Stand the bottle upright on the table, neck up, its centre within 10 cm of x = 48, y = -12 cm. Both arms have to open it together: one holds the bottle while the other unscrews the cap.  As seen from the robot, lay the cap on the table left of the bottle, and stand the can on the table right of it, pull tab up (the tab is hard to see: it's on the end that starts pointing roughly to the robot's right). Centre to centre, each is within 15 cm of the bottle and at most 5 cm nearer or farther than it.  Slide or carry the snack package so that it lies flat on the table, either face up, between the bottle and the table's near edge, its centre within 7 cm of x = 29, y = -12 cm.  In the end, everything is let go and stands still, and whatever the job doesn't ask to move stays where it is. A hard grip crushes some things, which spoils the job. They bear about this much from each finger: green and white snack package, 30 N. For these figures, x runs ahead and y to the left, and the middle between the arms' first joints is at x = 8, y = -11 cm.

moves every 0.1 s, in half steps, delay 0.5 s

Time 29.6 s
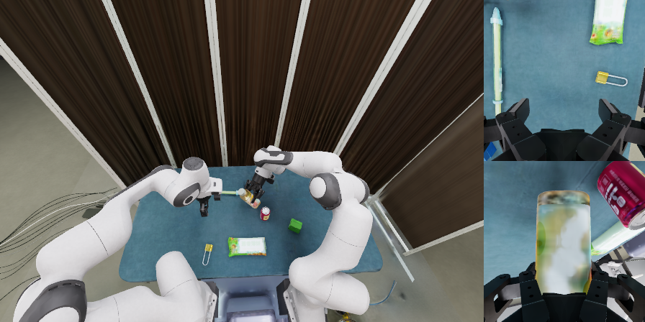C550 R512755387456566439561472426050e586644339 L462716358500600501506501400085e397634258

R485484479493484520490 L563506529
R485484479493484520490 L561506531
R487490483495484520490 L565506529
R489494485495484522490 L565504529
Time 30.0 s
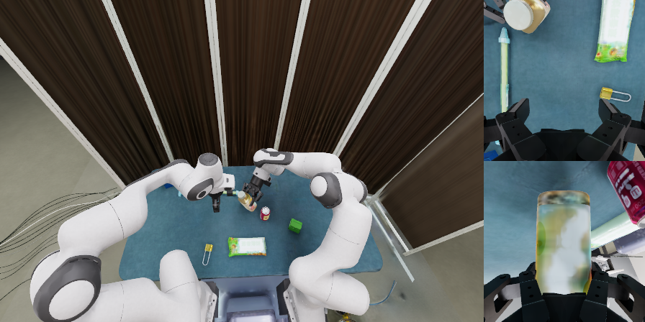C550 R508755382454557432572479434050e588648342 L475717364500600501506501400085e403628270

R491494486493484520490 L561504529
R492498492493486516490 L553504527
R494500496495488514490 L543504522
R494498498497492512490 L533504518
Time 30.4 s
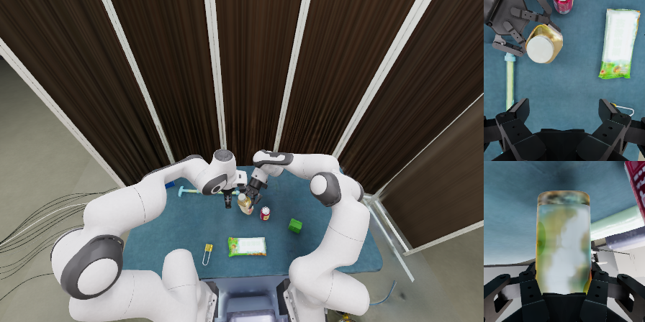C550 R506754377454547425581487443050e589654345 L488718369501600500506500400085e413622280

R496496498498494510490 L525502515
R498492498498494506490 L519502513
R498496500498496504490 L510502508
R496502502 L504502504
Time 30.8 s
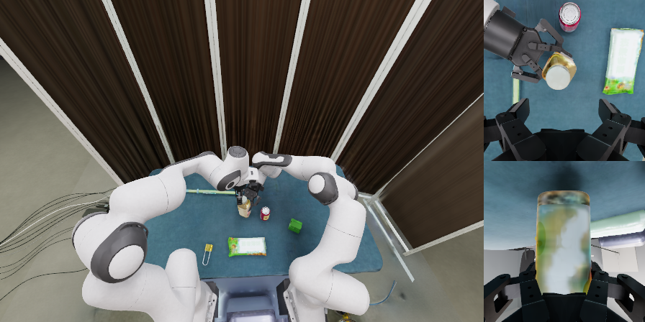C550 R505757374457539419587496451050e589660348 L500718373500600500506500400085e425618287

R496504500
R496502502
R498504502
R498506502
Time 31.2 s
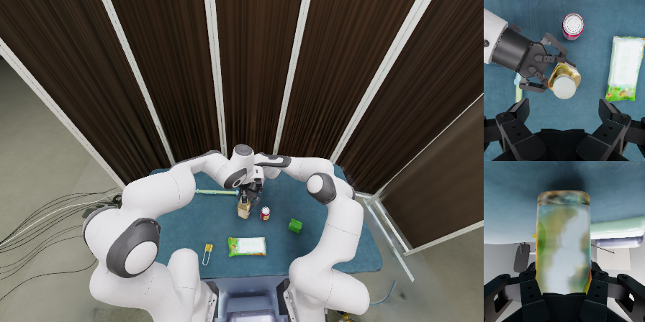C550 R505758374458536417589499454050e589664350 L505719375500600500506500400085e430617289

R496506502
R496506500
R496506500
R496506500
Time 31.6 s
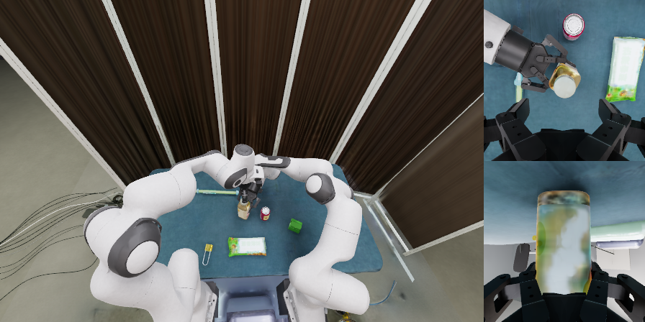C550 R505760374458535416589500455050e589666351 L505719376501600500506500400085e431617289

R496506500
R496506500
R496506500
R496506500
R496506500
R496506500
R496506500
R496506500
R496506500
R496506500 L500526500498500502480
R496506500 L502552500498500502480
R496506500 L504544500500500500483
R496506500 L504534500500500500493
R496506500 L500530500
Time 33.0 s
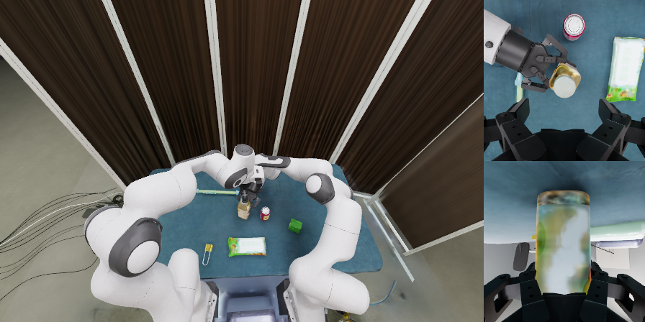C550 R505760374458534416589500455050e589667351 L505719376500600500506500400085e433617290

R496506500 L498540500
R496506500 L504534498
R496506500 L502518500
R496506500 L500514502
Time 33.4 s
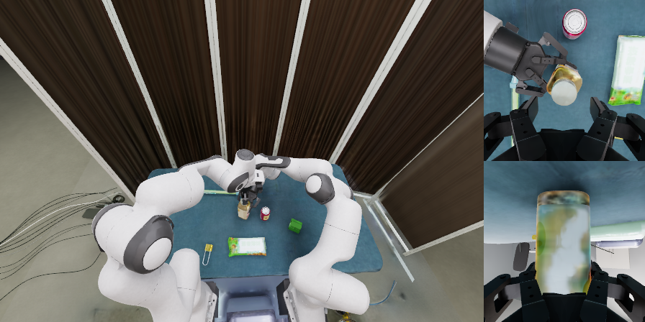C550 R505760374458534416589500455050e589667351 L505727376499600500506500400064e438616291

R496506500 L500516498
R496506500 L500518496e508500502
R496506500 L500516498
R496506500 L500514500
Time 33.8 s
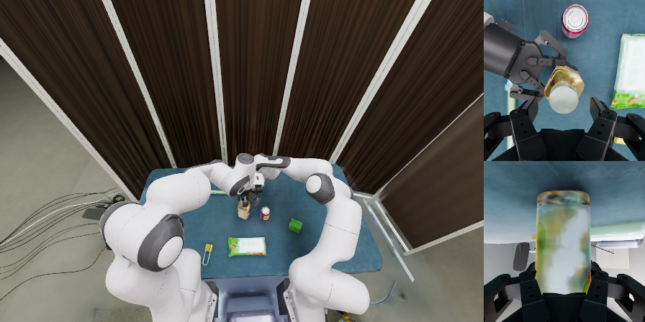C550 R505760374458534416589500455050e589667351 L505733376499600499506499400065e443615291

R496506500 L500516500
R496506500 L500514496
R496506500 L500506496500500500460
R496506500 L500500498500500498460
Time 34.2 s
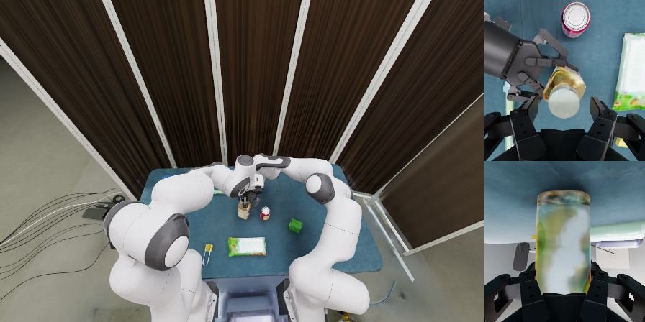C550 R505760374458534416589500455050e589667351 L505736376499600499506499400065e446615292

R496506500 L500500500500500498460
R496506500 L498500498500500500460
R496506500 L498502496500500500460
R496506500 L498502498500500500463
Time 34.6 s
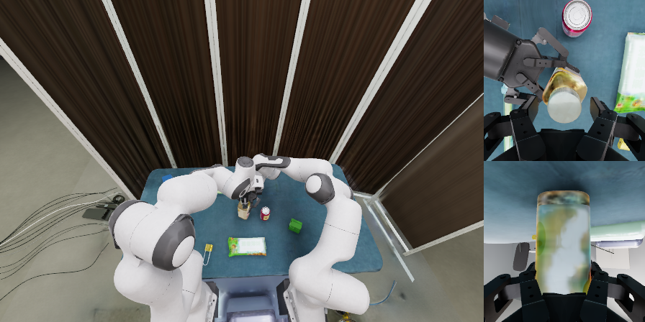C550 R505760374458534416589500455050e589667351 L505738376499600499506499400063e449615292

R496506500 L498502498500500500463
R496506500 L498502498500500500463
R496506500
R496506500
